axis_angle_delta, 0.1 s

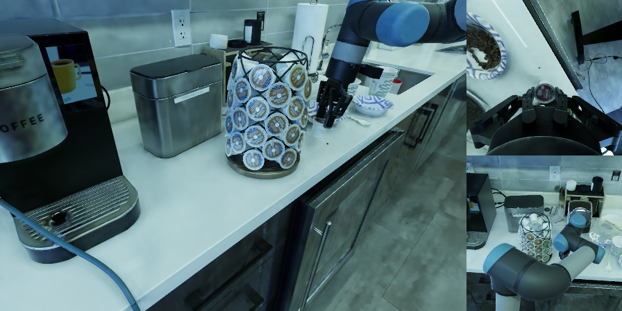R 561 32 93, 1 16 -99, -95 32 4, 45. Camera 72 569 402, 74 -39 -54, -45 -89 2

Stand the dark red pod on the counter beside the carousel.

position: 0.0 -0.1 -1.2; rotation: -0.98 0.20 0.00 3.5; gripper: 0.5
